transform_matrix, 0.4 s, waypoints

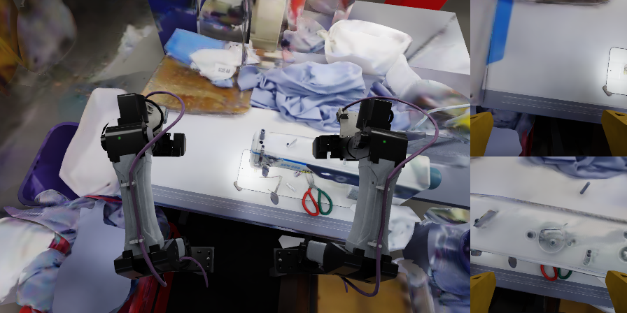R 278 -253 400, 46 0 -89, 2 -100 0, 93. L 279 250 405, 47 -2 -88, -2 -100 1, 93. Camera -84 41 1045, 46 0 -89, 2 -100 1
right matrix: 0.889 0.017 0.457 0.278 0.016 -1.000 0.004 -0.253 0.457 0.004 -0.890 0.400; gripper: 0.093
left matrix: 0.881 -0.018 0.473 0.279 -0.010 -1.000 -0.019 0.250 0.473 0.012 -0.881 0.405; gripper: 0.093

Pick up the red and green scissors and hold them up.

right matrix: 0.888 0.112 0.446 0.254 0.115 -0.993 0.020 -0.249 0.446 0.033 -0.895 0.375; gripper: 0.065
left gripper: 0.034
